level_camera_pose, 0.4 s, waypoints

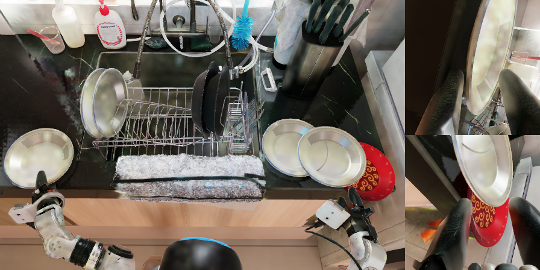R 366 773 250, 12 44 89, 40 -84 36, 31. L -426 834 315, -45 46 77, -23 -89 40, 32. Camera 864, 1 88 48, 100 -1 0
R592693312512544589540416536031 L394708329455546577477411540032

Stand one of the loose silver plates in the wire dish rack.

L394708330456546577477411540031
